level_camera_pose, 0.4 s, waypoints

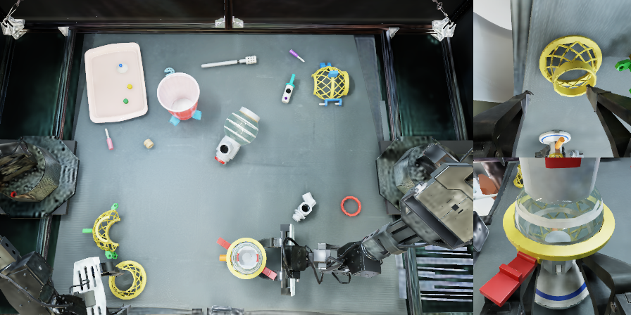R 31 897 13, -97 26 3, 3 0 100, 32. L -241 875 -53, 25 96 8, -28 -1 96, 59. Camera 934, 1 96 27, 100 -1 0
R508724253403526503503500600032 L440719237525596508472499596059

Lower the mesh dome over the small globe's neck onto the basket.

R508724253403526503503500600000 L438717241526596507472500596060
